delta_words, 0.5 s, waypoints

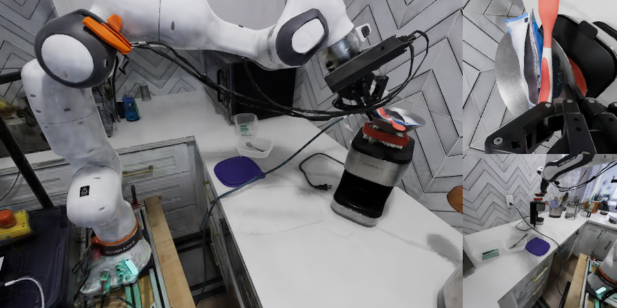R 349 260 534, 59 80 -11, -80 60 7, 5. Camera 593, -1 57 82, 100 2 0

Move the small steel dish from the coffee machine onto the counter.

R right 4 up 18 away 4 tipaway 0 close 5
